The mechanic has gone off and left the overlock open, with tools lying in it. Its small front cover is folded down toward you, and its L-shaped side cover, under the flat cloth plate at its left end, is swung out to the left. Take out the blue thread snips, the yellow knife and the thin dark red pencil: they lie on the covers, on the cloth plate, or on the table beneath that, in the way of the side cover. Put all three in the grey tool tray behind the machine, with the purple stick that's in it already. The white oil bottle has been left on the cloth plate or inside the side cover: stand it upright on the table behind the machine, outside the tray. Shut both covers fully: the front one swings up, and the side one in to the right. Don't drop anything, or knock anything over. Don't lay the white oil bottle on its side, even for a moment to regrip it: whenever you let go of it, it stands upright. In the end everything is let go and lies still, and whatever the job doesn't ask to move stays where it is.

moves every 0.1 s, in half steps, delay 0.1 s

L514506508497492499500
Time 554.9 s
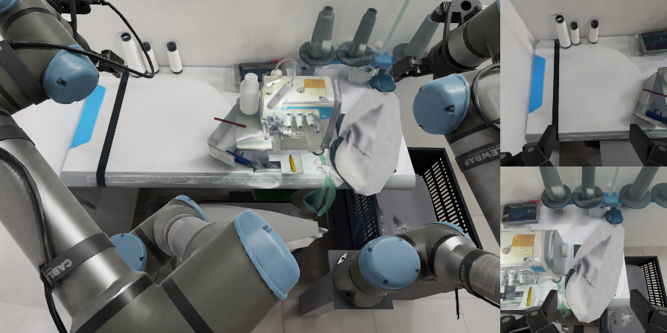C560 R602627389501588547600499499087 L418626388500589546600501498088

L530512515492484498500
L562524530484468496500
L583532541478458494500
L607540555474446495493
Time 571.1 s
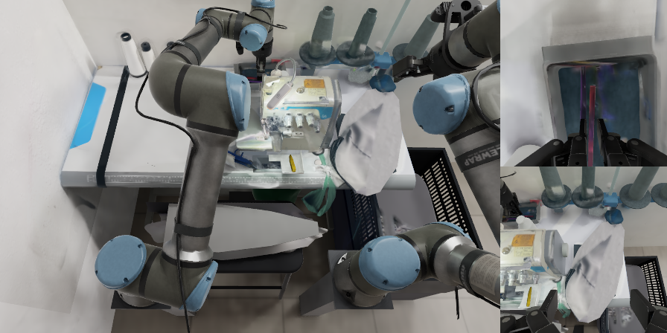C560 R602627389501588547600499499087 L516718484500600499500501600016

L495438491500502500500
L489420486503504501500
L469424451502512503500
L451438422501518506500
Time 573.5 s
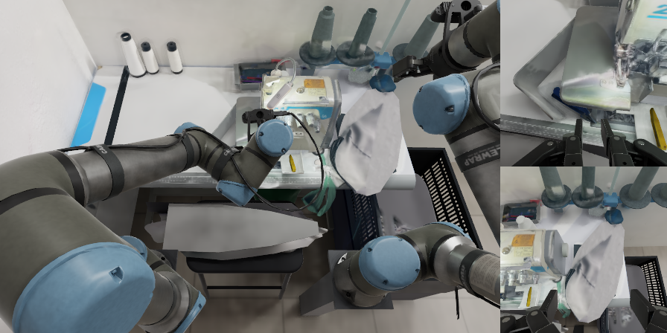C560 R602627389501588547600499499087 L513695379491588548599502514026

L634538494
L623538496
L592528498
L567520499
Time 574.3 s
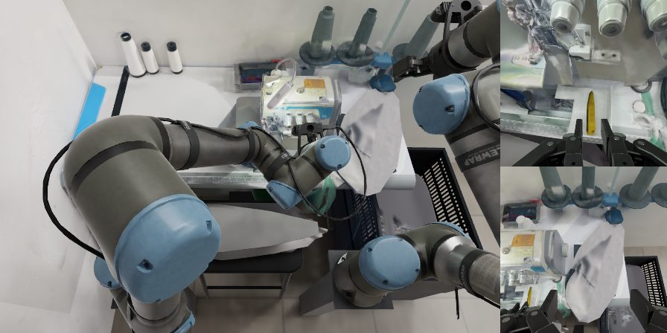C560 R602627389501588547600499499087 L543704378492588547599502513026

L499512505502502499500
L497522511502506499500
L496540521500508500500
L495550526500508500500
L496548524
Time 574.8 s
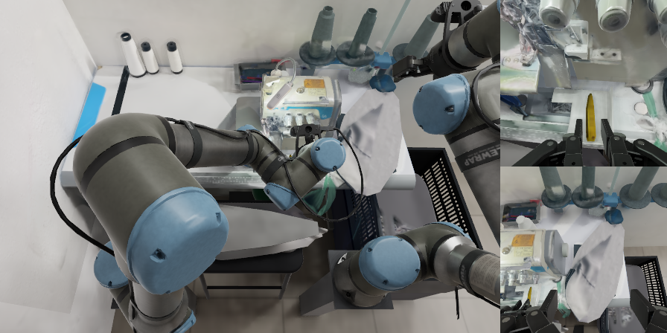C560 R602627389501588547600499499087 L542708381494587548600502510026

L495538519
L498526513
L497522511
L499514505
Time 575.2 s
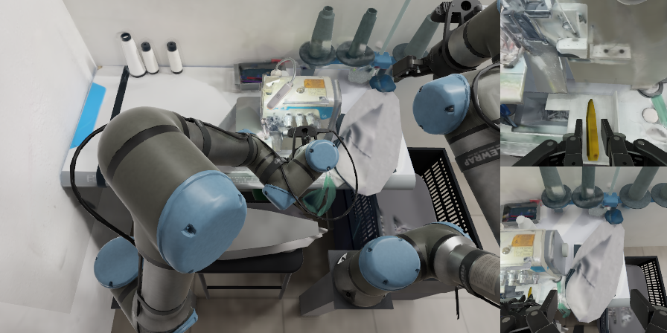C560 R602627389501588547600499499087 L542714384495587549600501508026

L498506504
L498502501500500500474
L498502501500500500474
L500502500500500500475
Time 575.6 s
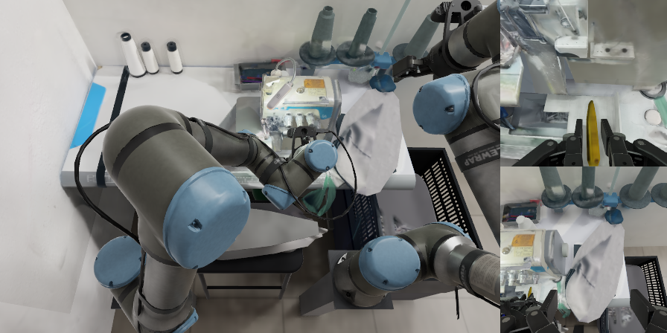C560 R602627389501588547600499499087 L542715385495587549600501508019

L497502499500500500488
L497502499500500500488
L497502499498500501488
hold
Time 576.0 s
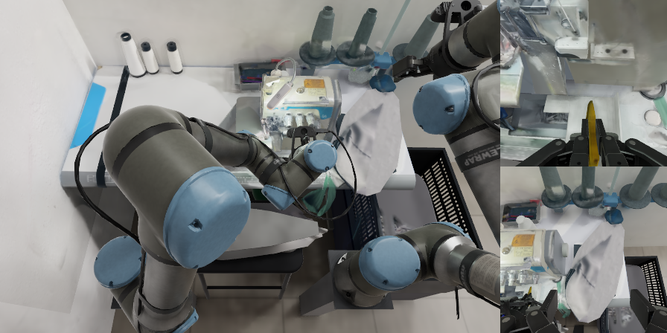C560 R602627389501588547600499499087 L542715385495587549600501508012

hold
hold
hold
L505482497
L507466496
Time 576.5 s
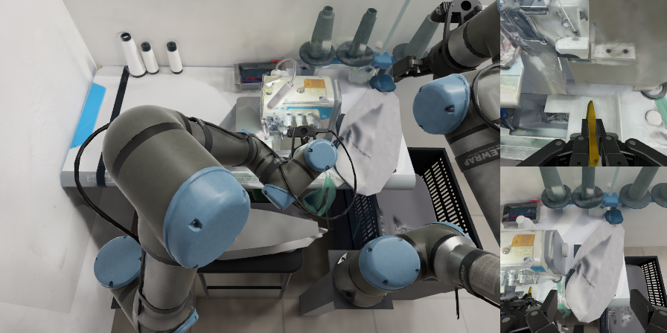C560 R602627389501588547600499499087 L542715385494587548600502508012

L504436491502506499490
L498422485503512498490
L465416465507536496490
L437422449510554497490
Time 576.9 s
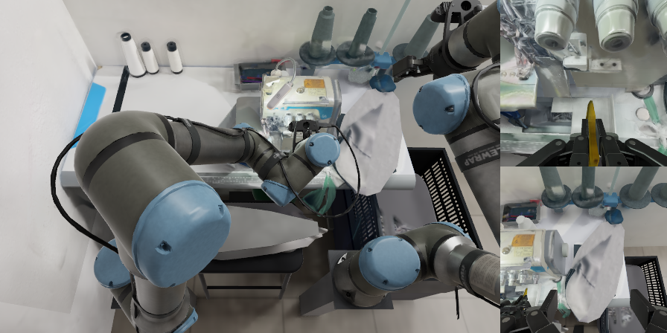C560 R602627389501589547600499499087 L541705383497587549600502503012

L406420449511572496490
L401416455511576496490
L390424491511566496490
L387436521511554496490
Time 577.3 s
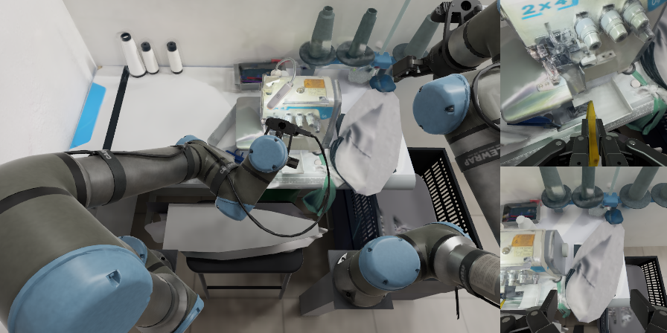C560 R602627389501589547600499499087 L525691374521584550592500460012

L387456568507536496490
L391468586505530497490
L399476604503526498490
L401474608505528497490
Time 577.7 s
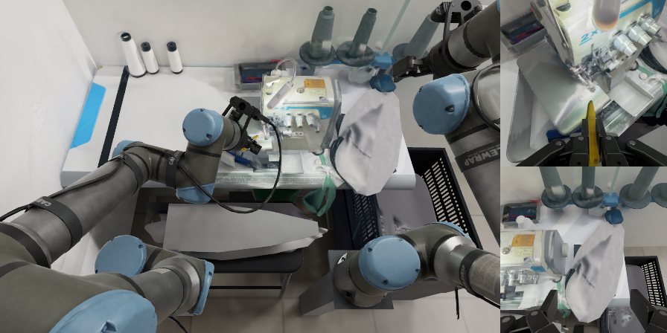C560 R602627389501589547600499499087 L504683386535581546579500439012

L429478624504534495490
L453482635506542494490
L491498645504536495490
L507512645502524496490
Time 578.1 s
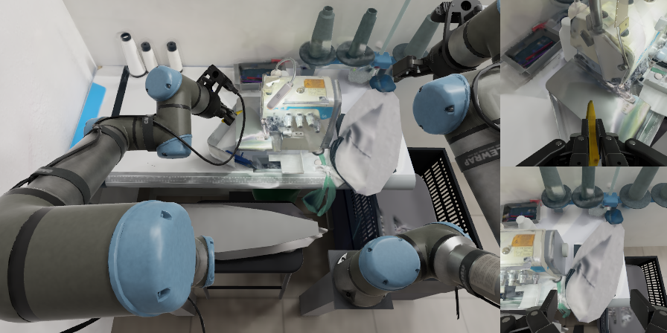C560 R602627389501589547600499499087 L492680408548579539564500423012

L527530642502510499490
L532534639
L537538636
L536538639
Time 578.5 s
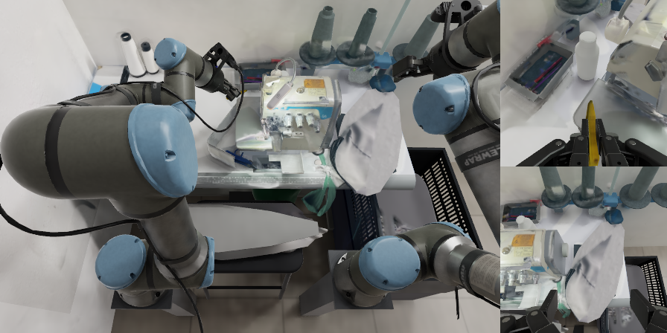C560 R602627389501589547600499499087 L496685434551578536558500418012

L538540638
L536540639500502500490
L538540638
L538540641
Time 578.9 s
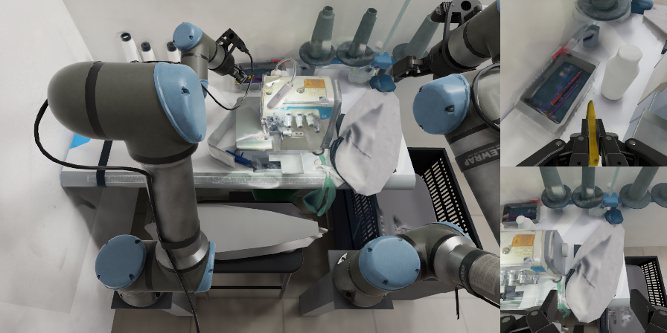C560 R602627389501589547600499499087 L503693460551578536557500418012

L538540633
L535538633500502500490
L530536605
L524534583
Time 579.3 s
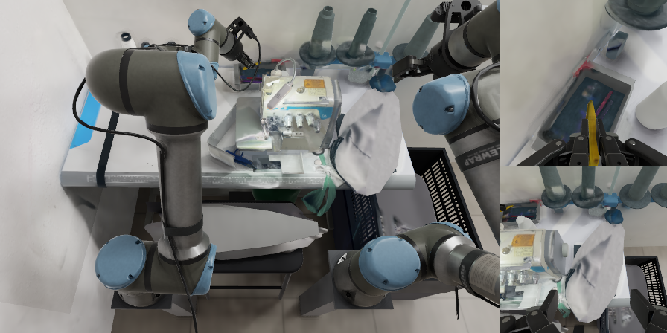C560 R602627389501589547600499499087 L509700484552578536557500418012

L514538543
L508542521
L504530502
L503514501
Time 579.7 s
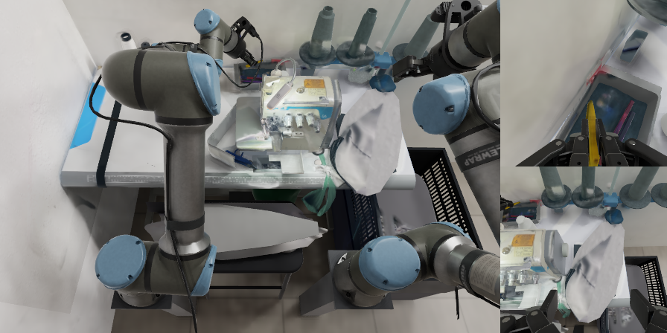C560 R602627389501589547600499499087 L511707492552578535556500417012

hold
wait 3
L502510499
L502522499
L502534499
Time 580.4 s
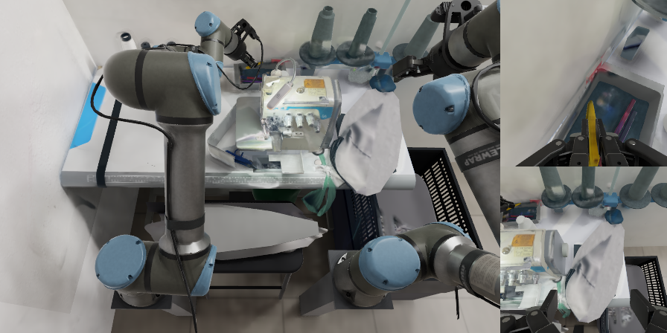C560 R602627389501589547600499499087 L511709492552578535556500417012

L502536499
L502532499
L500524500
L499514498
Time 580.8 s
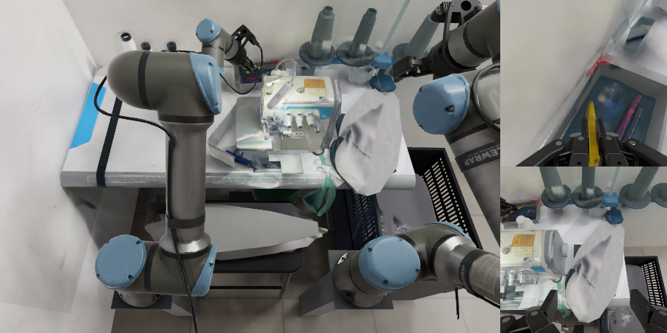C560 R602627389501589547600499499087 L511715492552578536556500417012

L499506498
L500502500500500500514
L500500500500500500511
L500500500500500500511
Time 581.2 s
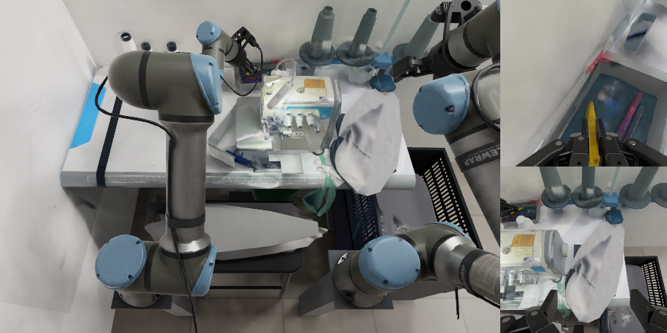C560 R602627389501589547600499499087 L511716492552578535556500417015

hold
hold
hold
hold
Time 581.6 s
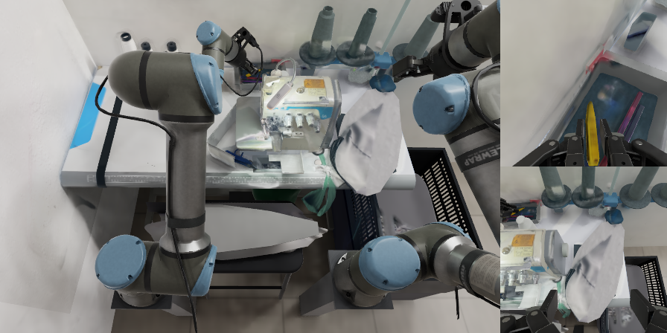C560 R602627389501589547600499499087 L511716492552578535556500417023

L497482499
L495464496
L489440486
L483430475501496497500
L471436440501488497505
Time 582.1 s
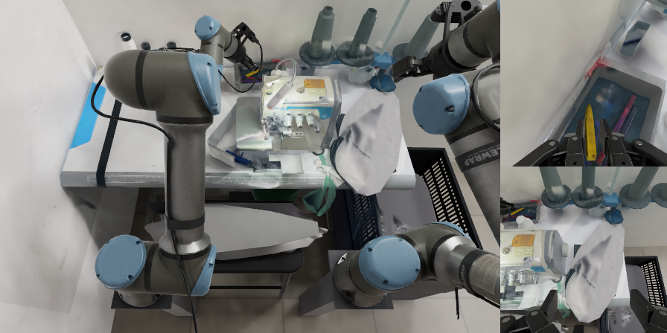C560 R602627389501589547600499499087 L510709491552578535556500417023

L466448411501480497505
L456452384503474498510
L455450378502470496505
L453448374502470496510
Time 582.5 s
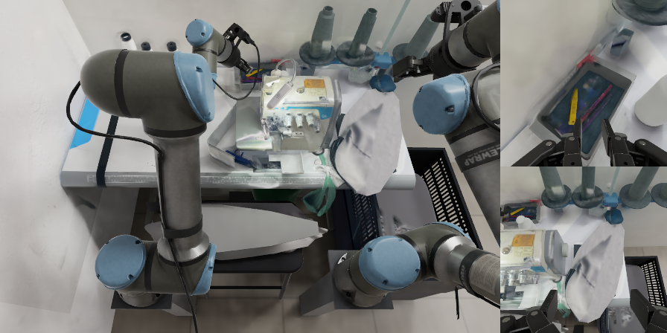C560 R602627389501589547600499499087 L504699474548577543566500425030

L455448373501470497505
L456450372502470496510
L458448371502470496505
L464450370504462495505
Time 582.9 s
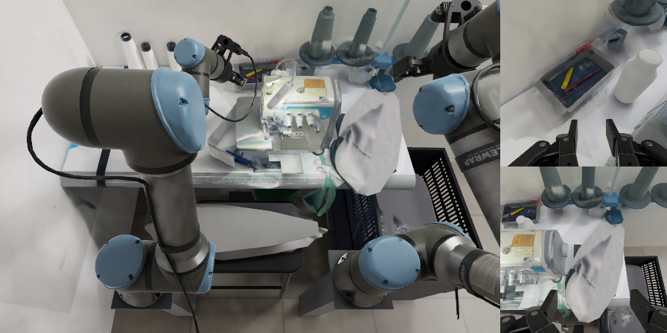C560 R602627389501589547600499499087 L496690451541575552579499439040

L470450369504456495500
L482460364504448495500
L488464363505448497500
L502486359505448497500
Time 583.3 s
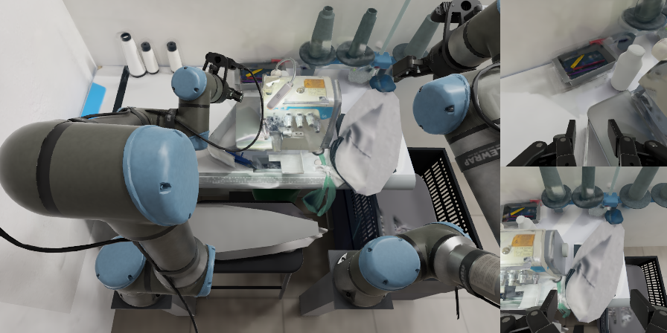C560 R602627389501589547600499499087 L491682426526573564593498464043

L514504359508452498500
L528532364505454497500
L533542368506456499500
L537552371506458499500
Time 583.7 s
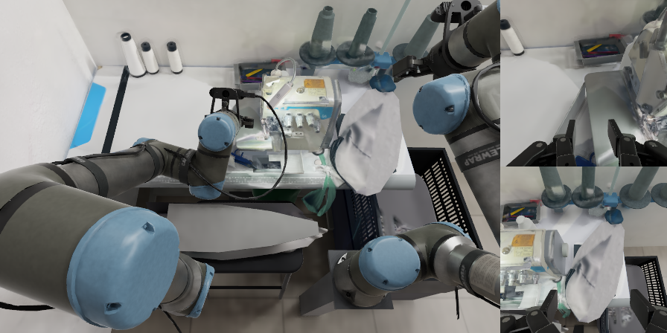C560 R602627389501589547600499499087 L494684401506570571600497494043

L537556371506460499500
L537558378506460499500
L537558382504458500500
L538566424504454500500
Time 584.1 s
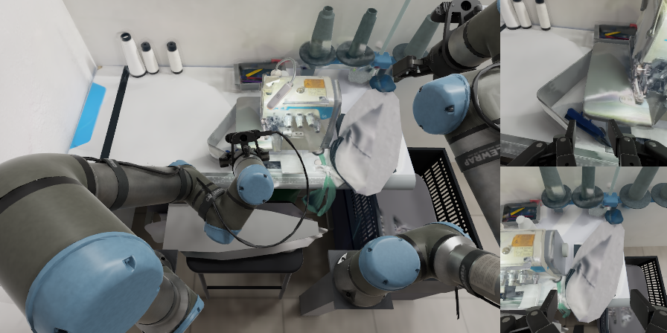C560 R602627389501589547600499499087 L500694378487567573598496521043

L540574462506450499500
L536584518507448500500
L531584544508450502500
L522566552505462501500
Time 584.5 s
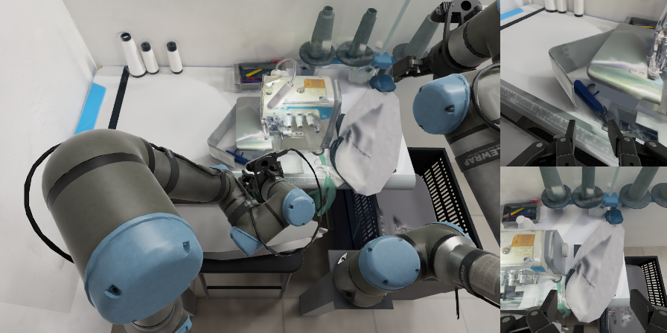C560 R602627389501589547600499499087 L507707373465564568586495550043

L515548540503472501500
L507522519500488500500
L503510510
hold
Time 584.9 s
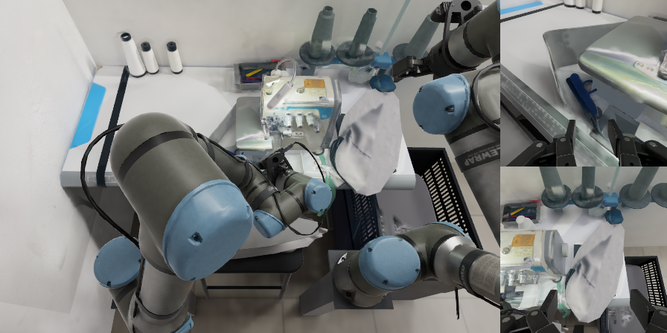C560 R602627389501589547600499499087 L510715379454563563578494563043

hold
hold
L492508510501496502500
L485514521504494502500
L478522534505492504500
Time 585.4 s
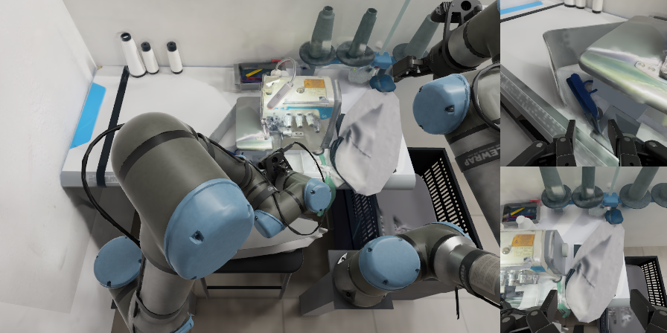C560 R602627389501589547600499499087 L509716380453562563577494563043

L478524537505492504500
L477524532502494503500
L481522527
L486516520
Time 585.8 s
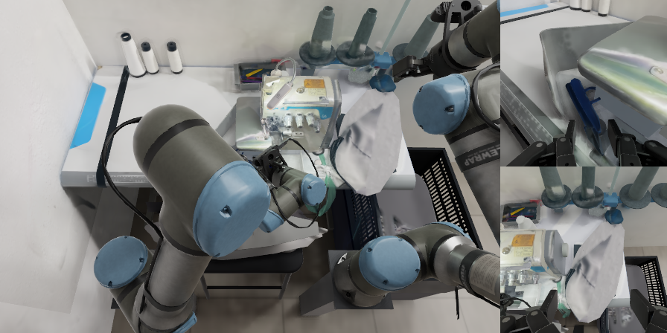C560 R602627389501589547600499499087 L505720386449560562574494567043

L488516514
L492508507500500500494
L495506503500500500494
L500502500500500500460
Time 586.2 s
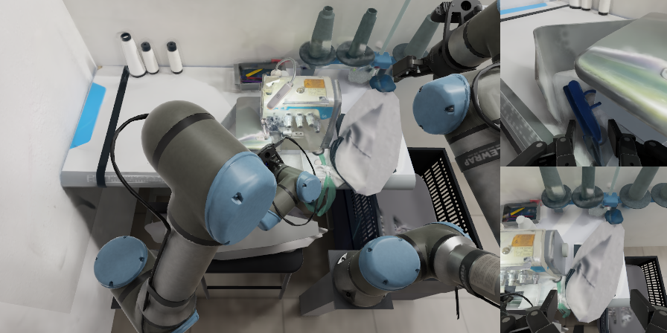C560 R602627389501589547600499499087 L503722388449560562574494567040

L500502500500500500463
L500500500500500500464
L500500500500500500478
L500500500500500500480
